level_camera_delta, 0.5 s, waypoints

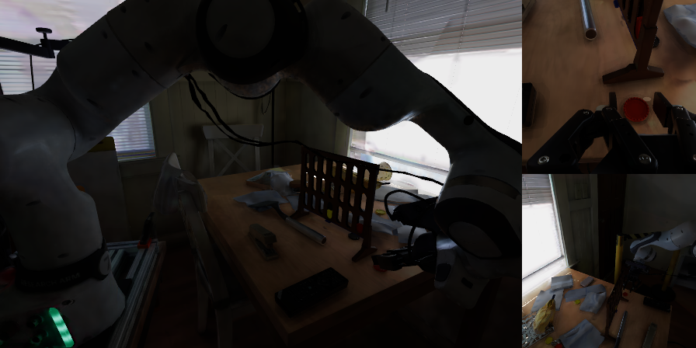R 289 382 534, -33 59 74, 91 -1 41, 45. Camera 422, 0 31 95, 100 0 0

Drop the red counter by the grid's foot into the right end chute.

R506505503502503500501
